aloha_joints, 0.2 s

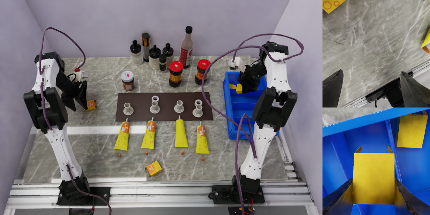R joints -16 131 126 -84 -26 -87, 448 -385 121, 17 42 -89, 95 -31 3, 42. L joints 16 131 119 -92 22 28, 362 357 98, -12 -42 -90, -15 -89 43, 69. Camera -181 1 957, 53 -1 -85, -1 -100 0
[0.271, 2.286, 2.070, -1.605, 0.380, 0.486, 0.83, -0.279, 2.280, 2.207, -1.461, -0.447, -1.520, 0.51]

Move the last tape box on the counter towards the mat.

[0.327, 2.264, 2.002, -1.572, 0.634, 0.993, 0.83, -0.294, 2.302, 2.182, -1.445, -0.428, -1.537, 0.00]
